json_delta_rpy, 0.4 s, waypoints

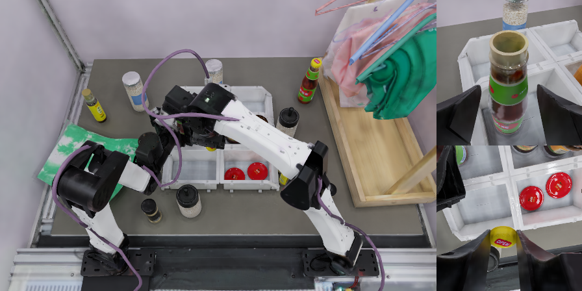R 278 42 207, 46 -10 -88, -21 -98 0, 31. L 407 137 123, 93 -36 -4, -35 -93 4, 69. Camera -166 7 969, 49 2 -87, 0 -100 -2

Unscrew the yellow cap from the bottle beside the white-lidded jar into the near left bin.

{"right": {"position": {"x": 0.1, "y": -0.7, "z": 0.1}, "rotation": {"roll": -0.2, "pitch": 0.6, "yaw": -0.3}, "grip": 0.00}, "left": {"position": {"x": -8.0, "y": 4.0, "z": -26.0}, "rotation": {"roll": 2.8, "pitch": 6.4, "yaw": -0.5}, "grip": 1.00}}
